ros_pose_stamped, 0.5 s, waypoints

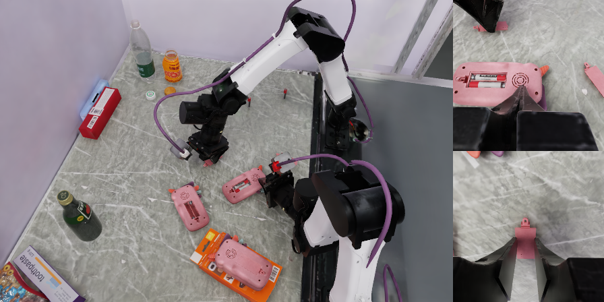R 362 -99 17, 20 30 -93, 83 -56 0, 24. L 207 -40 39, 67 -72 -21, -73 -68 2, 0. Camera 216 461 850, 10 -58 -81, -98 -19 1
right_pose: {position: {x: 0.3624, y: -0.0995, z: 0.0167}, orientation: {x: -0.867, y: -0.462, z: -0.163, w: 0.087}}
right_gripper: {position: 0.0236}
left_pose: {position: {x: 0.2069, y: -0.0400, z: 0.0392}, orientation: {x: 0.716, y: -0.305, z: 0.573, w: 0.255}}
left_gripper: {position: 0.0000}

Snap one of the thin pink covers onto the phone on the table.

right_pose: {position: {x: 0.3044, y: -0.0554, z: 0.0654}, orientation: {x: -0.921, y: -0.356, z: -0.147, w: 0.060}}
right_gripper: {position: 0.0190}
left_pose: {position: {x: 0.2058, y: -0.0394, z: 0.0357}, orientation: {x: 0.722, y: -0.313, z: 0.564, w: 0.251}}
